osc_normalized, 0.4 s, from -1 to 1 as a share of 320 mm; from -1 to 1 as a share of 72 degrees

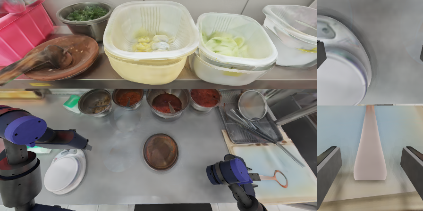R 302 -323 39, -2 -81 -59, -100 4 -2, 55. L 419 474 122, 0 1 -100, -2 -100 -1, 90. Camera 299 115 665, 54 -1 -84, -1 -100 1

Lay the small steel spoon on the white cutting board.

[-0.003, 0.003, 0.055, 0.009, 0.016, 0.066, 0.36, 0.000, 0.000, 0.000, 0.000, 0.000, 0.000, -1.00]
